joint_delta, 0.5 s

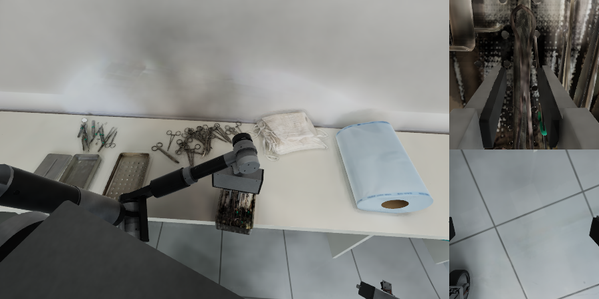R joints 91 -75 -88 -80 17 61 -6, 466 -430 -210, 34 1 -94, 0 -100 -1, 82. L joints -108 -96 141 -100 -12 117 -71, 486 144 29, 0 1 -100, 27 -96 -1, 19. Torso joints 544. Base. Head 25 50. Camera 139 34 723, 58 26 -77, 43 -90 2

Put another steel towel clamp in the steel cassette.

L479486491472487552492526 B500500500
